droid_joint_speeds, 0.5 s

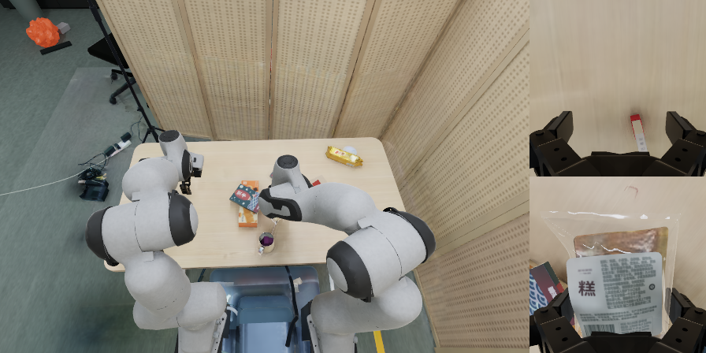R joints 6 -1 20 -144 4 143 30, 412 -43 143, -2 3 -100, -78 -62 0, 79. L joints 9 7 3 -133 0 139 56, 508 352 153, 0 0 -100, -100 -1 0, 85. Camera -91 18 1186, 53 0 -85, 2 -100 1

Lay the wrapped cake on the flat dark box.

[0.15, 0.31, 0.01, 0.38, -0.17, -0.09, 0.27, 0.06, 0.00, 0.00, 0.00, 0.00, 0.00, 0.00, 0.00, 0.00]
